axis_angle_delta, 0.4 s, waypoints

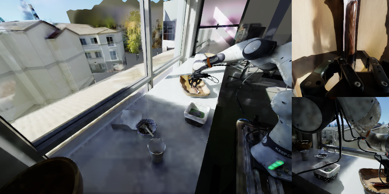R 508 -550 31, -1 1 -100, 86 51 0, 40. Camera 322 564 615, 50 -66 -56, -82 -57 -6

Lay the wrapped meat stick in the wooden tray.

position: -1.3 1.3 8.0; rotation: -0.74 -0.66 -0.12 0.2; gripper: 8.3
